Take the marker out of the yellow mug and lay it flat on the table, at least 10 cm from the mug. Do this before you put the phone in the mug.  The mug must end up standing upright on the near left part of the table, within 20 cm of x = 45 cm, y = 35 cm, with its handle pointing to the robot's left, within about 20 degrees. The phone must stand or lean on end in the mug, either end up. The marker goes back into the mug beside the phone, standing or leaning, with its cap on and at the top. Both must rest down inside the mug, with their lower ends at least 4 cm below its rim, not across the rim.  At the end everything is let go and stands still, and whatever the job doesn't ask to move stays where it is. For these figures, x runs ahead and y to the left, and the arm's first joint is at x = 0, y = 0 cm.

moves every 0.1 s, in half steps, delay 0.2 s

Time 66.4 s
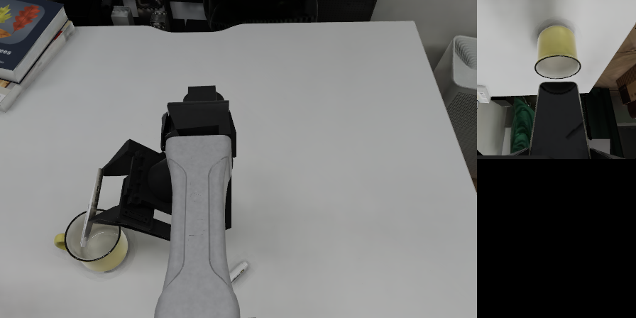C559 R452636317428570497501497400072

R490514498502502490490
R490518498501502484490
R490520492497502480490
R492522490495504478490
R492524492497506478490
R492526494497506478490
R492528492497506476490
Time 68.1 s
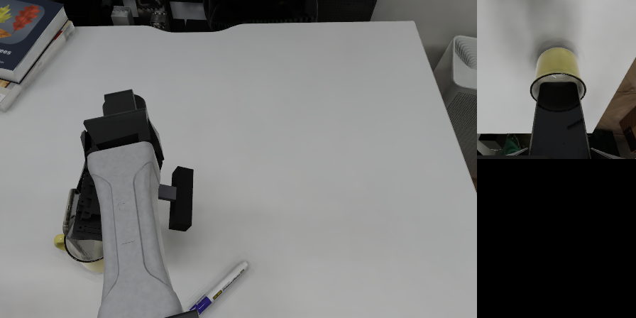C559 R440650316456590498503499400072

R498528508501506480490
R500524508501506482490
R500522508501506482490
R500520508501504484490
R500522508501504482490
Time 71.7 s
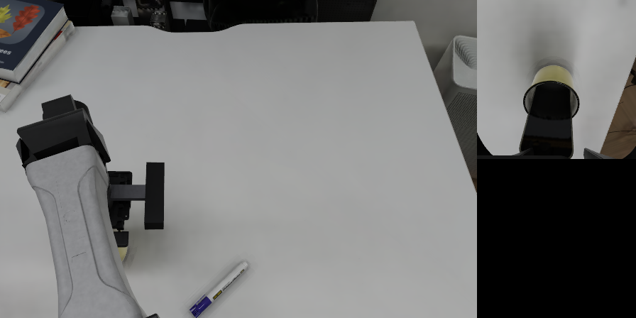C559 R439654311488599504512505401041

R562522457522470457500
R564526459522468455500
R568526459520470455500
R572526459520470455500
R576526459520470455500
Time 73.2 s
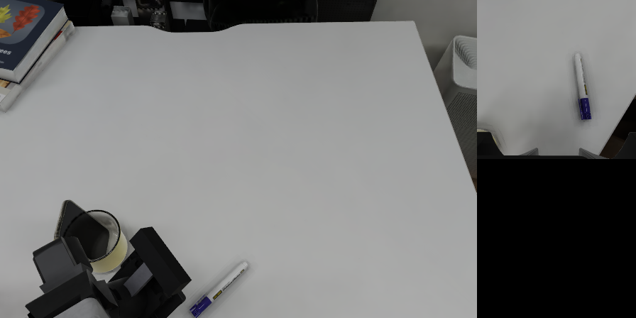C559 R471676289544578544566506425050

R545510478505490478500
R541508478503492480500
R533506480503492484500
R529506485501494488500
R525506485501494488500
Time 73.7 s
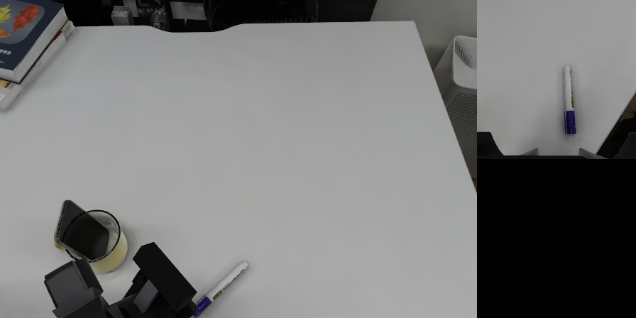C559 R477679288549572549569502428050

R525508487502494490500
R527510487502496490500
R525508485500496492500
R521504487500498492500
R517500487500498494500
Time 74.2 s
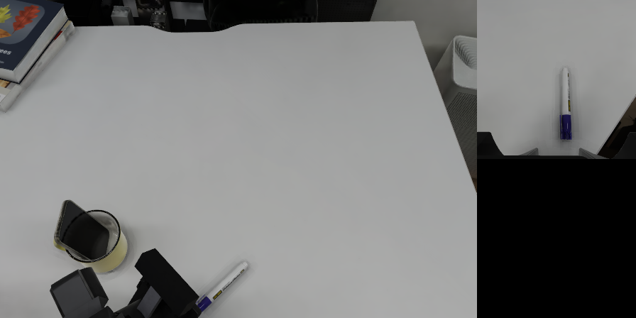C559 R479681287551569552571501430050

R516498489
R516498489
R516500489
R512498491
R508500496
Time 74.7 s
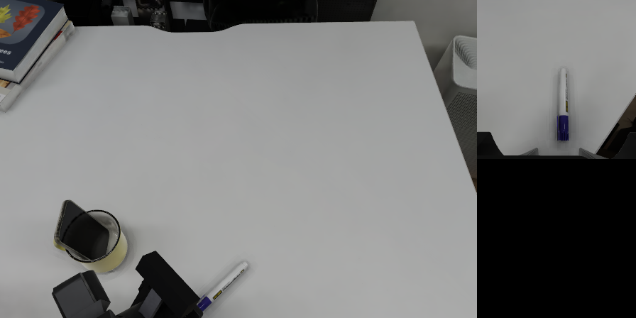C559 R480681286551568552572499430050

R506498498
R504500498
hold
hold
hold
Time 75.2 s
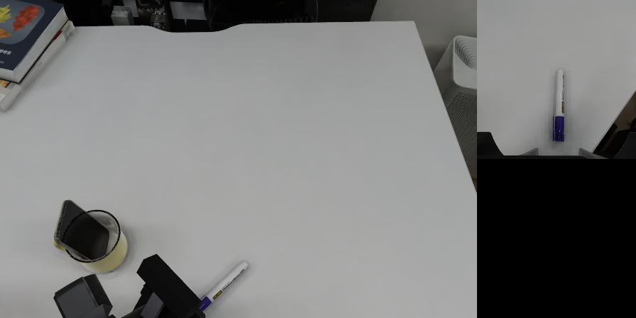C559 R481681285552568553572498431050

R513510511
R525520521500502500500
R531528521496502498500
R529536513492500496500
R520540507488500497500
R512536497486498497500
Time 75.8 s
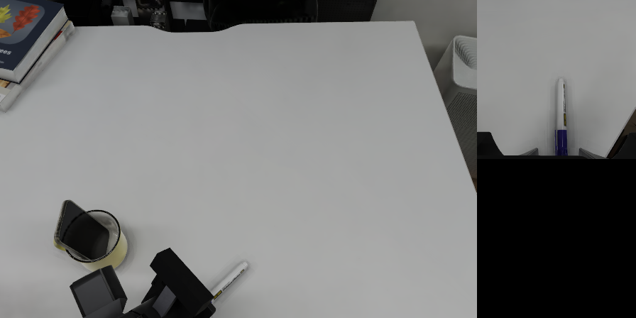C559 R485682290552566554570503429050

R504536494488498499500
R500536496492496500500
R500536494492498500500
R502536492490498498500
R500534494490498500500
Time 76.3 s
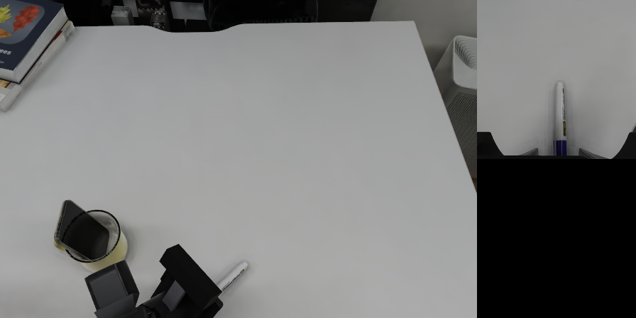C559 R487685292553565553570502428050

R500536494490498500500
R502536494490498500500
R500532492490498500500
R500526490490498500500
R496520492492498500500
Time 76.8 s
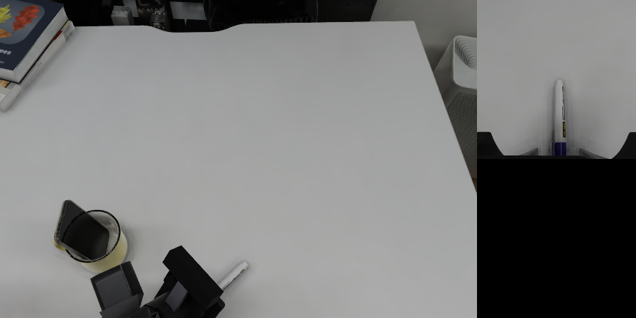C559 R488689292554566553570501428050

R496520492492498500500
R496520492492498500500
R496520492492498500500
R496514494494498502500
R496508498
R498504500
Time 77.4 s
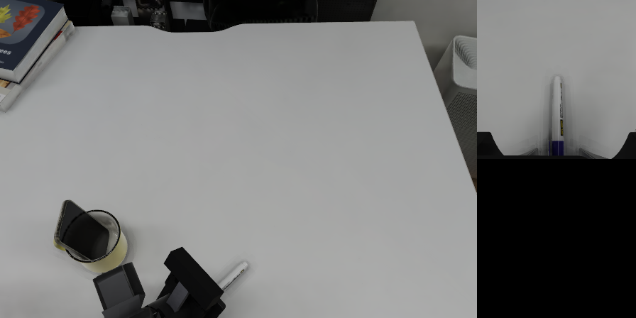C559 R488691291554567551570498429050

hold
hold
hold
hold
R502498500500500500460
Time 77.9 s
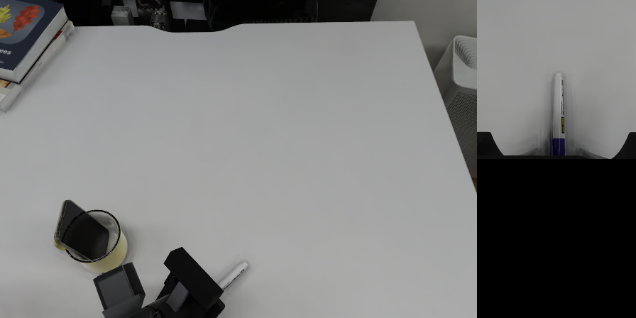C559 R488691291553568551571498429050

R500496500500500500460
R500496500500500500465
R500496500500500500486
R496478506508500502488
R493458512514502505488
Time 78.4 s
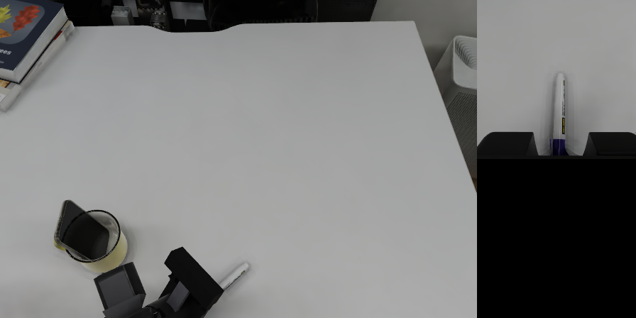C559 R488691291553568551571498429013

R487436519507504516488
R479418523501506524490
R464418540498510538490
R450424548500512548490
R448436542496514552490
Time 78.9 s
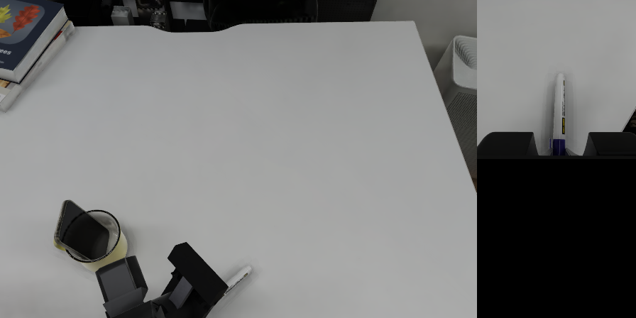C559 R488686290551573546569496428013

R448446534492514554490
R447450532492516554490
R447454528490518552490
R449456524488518553490
R449454526488518553490
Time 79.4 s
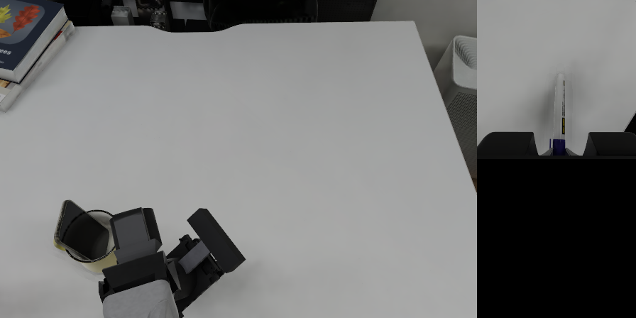C559 R482676296532588534561509421013

R451450528488520553490
R451446528488520551490
R453442530488522551490
R455440530490522550490
R457438532490524550490
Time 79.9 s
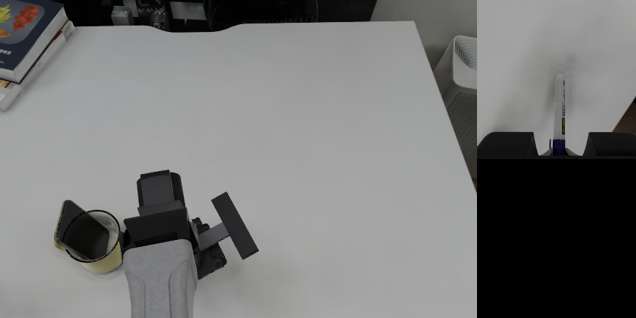C559 R476669298508598519546513412013

R459436530490524550490
R461432532490524550490
R465430532488524551490
R467426534490524548490
R470424535490524548490
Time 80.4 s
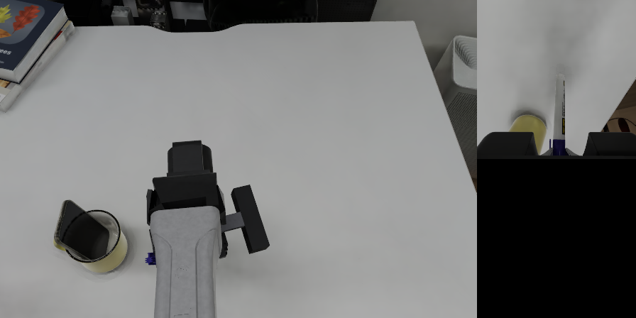C559 R471660302482598510528515405013

R472422535490524548490
R476420537488526549490
R480420537488526549490
R482420539488526549490
R484418539490526548490
